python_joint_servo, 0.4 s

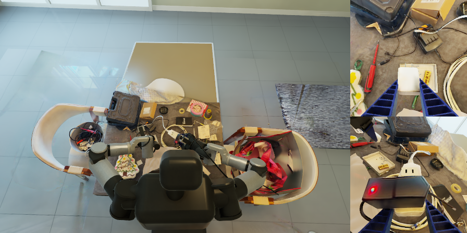R joints -37 -58 60 -115 -13 22 -66, 417 -38 141, 57 67 -47, 82 -50 28, 52. L joints -66 58 -79 -116 33 81 -17, 428 208 114, 55 20 -81, 34 -94 0, 36. Camera -90 -9 1401, 47 0 -88, -2 -100 -1
right.servo_j([-0.637, -1.013, 1.049, -2.010, -0.221, 0.390, -1.147])
right.gripper.move(0.052)
left.servo_j([-1.148, 1.008, -1.374, -2.029, 0.572, 1.417, -0.290])
left.gripper.move(0.036)

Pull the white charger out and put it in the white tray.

right.servo_j([-0.710, -1.028, 1.131, -1.904, -0.322, 0.271, -1.149])
right.gripper.move(0.010)
left.servo_j([-1.121, 0.979, -1.397, -1.980, 0.531, 1.385, -0.298])
left.gripper.move(0.000)
